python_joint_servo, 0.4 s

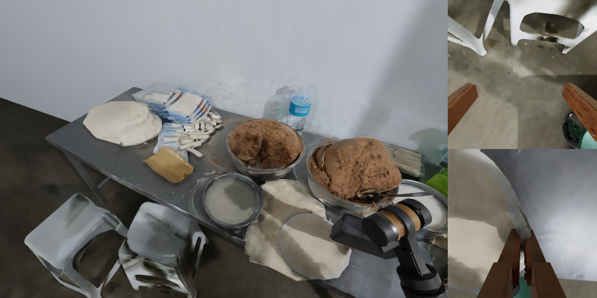R joints 146 -97 68 101 -4 -121 -137, 508 -362 65, 17 -7 -98, -38 -92 0, 3. L joints -83 -90 105 -102 18 46 -21, 369 419 -216, 39 0 -92, 0 -100 0, 72. Base. Camera 269 -1 690, 72 0 -70, -1 -100 0
right.servo_j([2.541, -1.695, 1.183, 1.758, -0.075, -2.110, -2.387])
right.gripper.move(0.003)
left.servo_j([-1.455, -1.563, 1.837, -1.785, 0.313, 0.809, -0.369])
left.gripper.move(0.072)
base.move(0.000, 0.000, 0.000)

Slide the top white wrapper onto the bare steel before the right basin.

right.servo_j([2.464, -1.560, 1.306, 1.890, -0.001, -2.125, -2.501])
right.gripper.move(0.000)
